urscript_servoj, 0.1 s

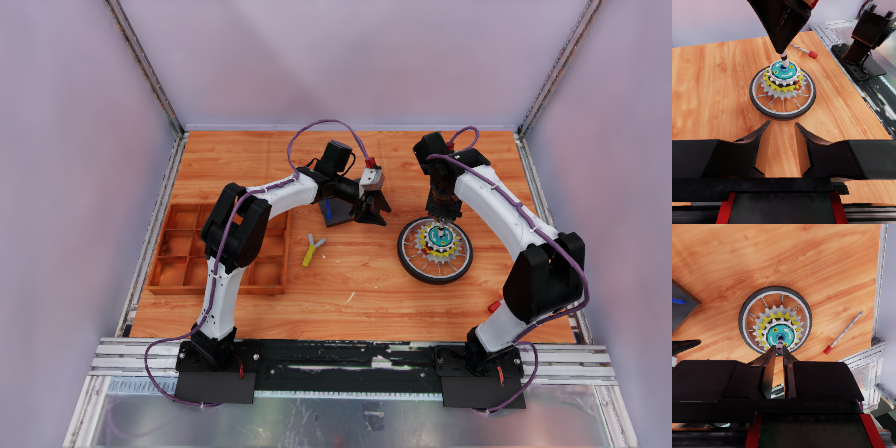R joints 22 92 82 -66 23 38, 306 -231 155, 34 -28 -90, -34 -93 16, 12. L joints -34 123 89 -9 66 40, 335 -93 119, -27 -93 -27, -96 27 3, 39. Camera -181 8 936, 51 3 -86, 2 -100 -2
servoj([0.3884, 1.6104, 1.4293, -1.1486, 0.4062, 0.6560]) # right
rq_move(222) # right
servoj([-0.5859, 2.1489, 1.5476, -0.1571, 1.1574, 0.6949]) # left
rq_move(142) # left

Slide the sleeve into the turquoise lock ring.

servoj([0.3863, 1.6186, 1.4325, -1.1500, 0.4076, 0.6582]) # right
rq_move(255) # right
